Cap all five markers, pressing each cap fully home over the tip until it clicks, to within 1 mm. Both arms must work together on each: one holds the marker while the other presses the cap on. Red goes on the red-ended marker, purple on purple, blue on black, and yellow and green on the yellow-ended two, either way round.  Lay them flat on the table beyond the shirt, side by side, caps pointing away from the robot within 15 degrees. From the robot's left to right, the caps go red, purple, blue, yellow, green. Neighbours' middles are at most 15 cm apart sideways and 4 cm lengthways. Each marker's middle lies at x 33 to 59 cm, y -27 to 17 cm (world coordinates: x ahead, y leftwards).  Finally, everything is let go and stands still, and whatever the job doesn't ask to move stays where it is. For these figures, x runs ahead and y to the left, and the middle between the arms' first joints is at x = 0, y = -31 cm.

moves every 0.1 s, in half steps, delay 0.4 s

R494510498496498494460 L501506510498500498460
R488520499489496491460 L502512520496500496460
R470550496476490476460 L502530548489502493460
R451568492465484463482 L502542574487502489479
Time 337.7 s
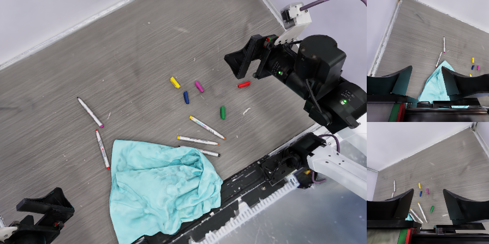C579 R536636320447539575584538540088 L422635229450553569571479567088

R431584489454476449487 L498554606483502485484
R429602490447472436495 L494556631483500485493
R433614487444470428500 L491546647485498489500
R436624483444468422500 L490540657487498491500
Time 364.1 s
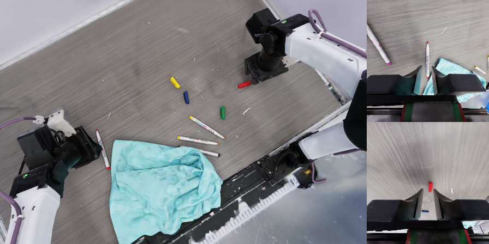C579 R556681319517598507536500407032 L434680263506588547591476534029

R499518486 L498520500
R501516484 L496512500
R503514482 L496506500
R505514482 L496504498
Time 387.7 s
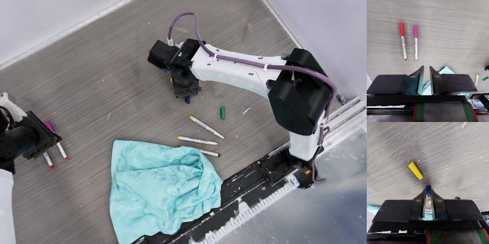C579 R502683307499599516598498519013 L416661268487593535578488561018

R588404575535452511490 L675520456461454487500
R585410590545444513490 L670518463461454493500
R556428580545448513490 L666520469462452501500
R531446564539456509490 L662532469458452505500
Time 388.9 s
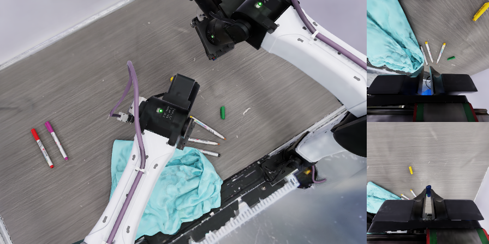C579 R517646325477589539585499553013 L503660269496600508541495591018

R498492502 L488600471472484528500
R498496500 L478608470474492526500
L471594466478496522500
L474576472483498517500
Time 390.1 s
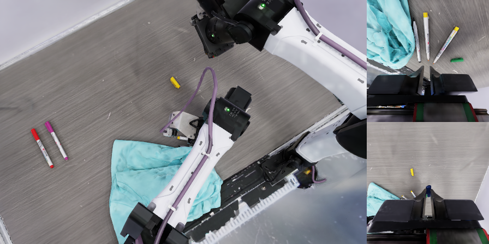C579 R516644326473587541584500554013 L523675266486599497522506597018

L484520479489500509500
L491506489494500504500
L498498496
L500496500
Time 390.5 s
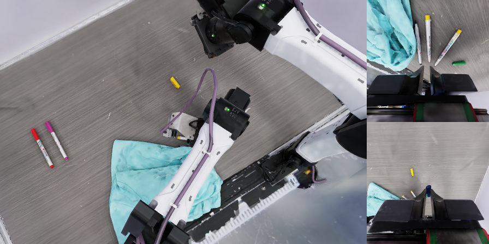C579 R516644326473587541584500554013 L521677265483598495521509597018

L502496502
L502496502
L502496502
L502496502
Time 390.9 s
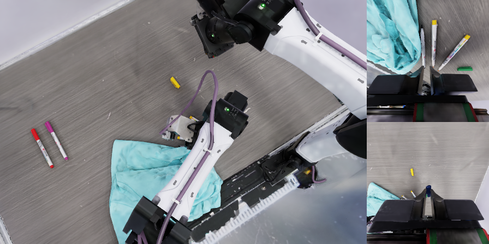C579 R516644326473587541584500554013 L520680263480597490521514597018

L502496502
L502496502
L502496502
L502496502
L502496502
L502496502
L502496502
L502500498
L501504492
L501510486
L503508486
L510502493508500495500
L512498501510500493500
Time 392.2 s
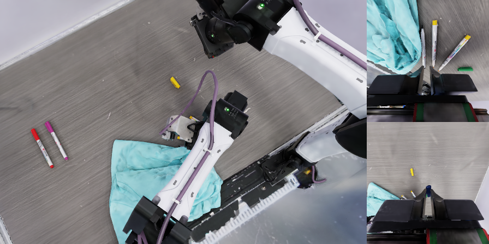C579 R516644326474587541584500554013 L519680262479597490521515597018

L512502505508500493500
L510510505506500496500
L510508503506500496500
L508506501506500496500
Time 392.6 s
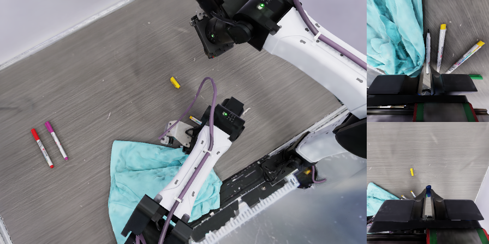C579 R516645326474587541584500554013 L518685259478597487521517596018

L508502499
L508498499
L508498499
L508498499
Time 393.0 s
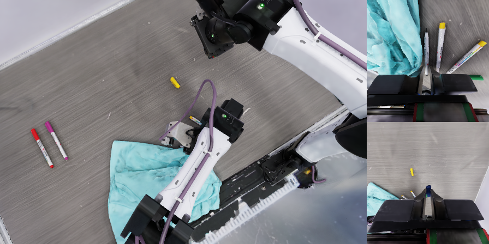C579 R516645326474587541584500554013 L518687259479597489521515597018

L508498499
L508498499
L508498499
L506498500
L504498502
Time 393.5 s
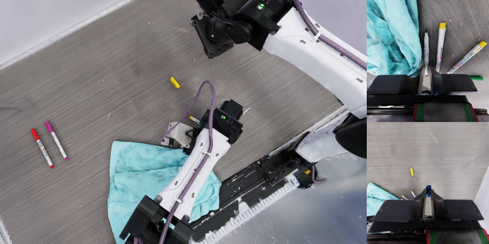C579 R516645326474587541584500554013 L518687259479597490521514597018

hold
hold
hold
hold
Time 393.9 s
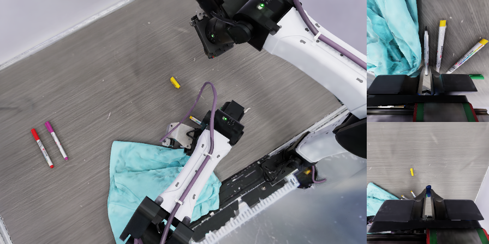C579 R516645326474587541584500554013 L519687259480598491521513597018

L500506502500498500491
L500516502500498500491
L500518500498498500487
L498518498498500500490
L500502504498500500491
L501486508498500500495
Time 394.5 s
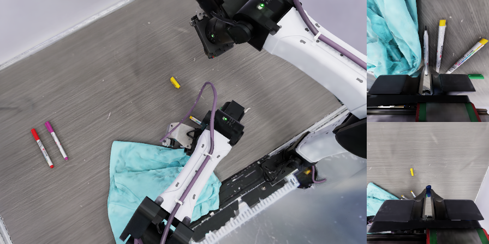C579 R516645326474587541584500554013 L519687259480598491521513597013

R496496498502500506490 L504466520498500500495
R494490494503498512490 L504450530498500500495
R483480487510496529490 L496432522498502500491
R474468480516494547490 L484430505496504500491
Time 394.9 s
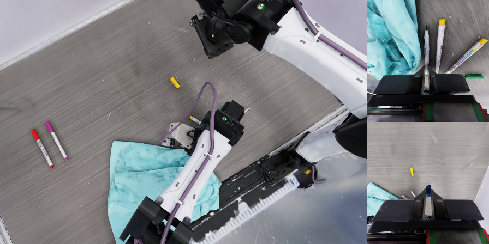C579 R516645326474587541584500554013 L520687260480598492521512597009

R461448469523490568490 L466446499500516498491
R444424472531488586490 L456454505507528491491
R430414473535482594490 L444458524525548482491
R422412476538478597490 L441454547542564473491
